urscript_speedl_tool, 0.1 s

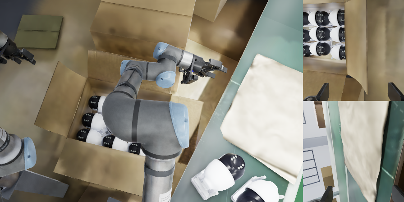R 316 995 578, 91 38 -14, -35 91 21, 88. L -600 1040 663, 27 96 -1, -94 26 22, 88. Camera 1126, 0 91 41, 100 0 0

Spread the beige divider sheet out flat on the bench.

halt
